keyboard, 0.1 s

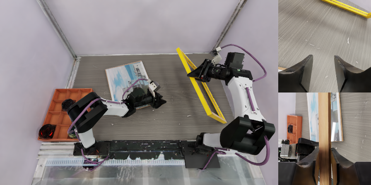R 263 601 449, -65 47 60, 65 75 12, 19. L 122 736 378, 91 19 37, 41 -26 -88, 41. Camera 859, -2 87 50, 100 2 0

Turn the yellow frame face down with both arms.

R> a2 f14 s3 i1 l3 x18 L> a11 w4 k2 q2 j1 x1
